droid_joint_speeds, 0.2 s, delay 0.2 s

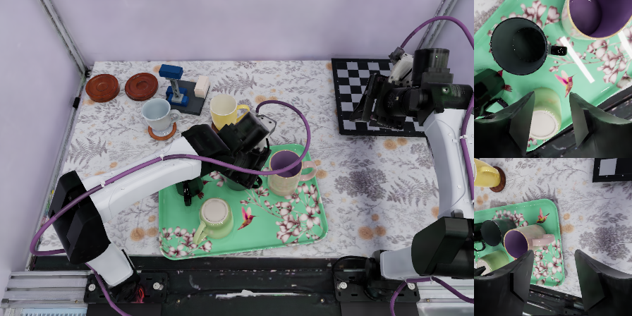R joints -6 80 84 -57 -21 9, 330 -270 260, 60 31 -74, 0 -92 -38, 53. L joints -55 93 81 -49 -10 -17, 235 12 169, 42 -29 -86, -57 -82 0, 43. Camera -182 7 948, 51 2 -86, 0 -100 -3

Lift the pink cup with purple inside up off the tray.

[-0.04, -0.01, -0.08, 0.22, -0.21, 0.18, 0.31, -0.01, 0.34, 0.37, -0.06, -0.07, -0.09, 0.62]
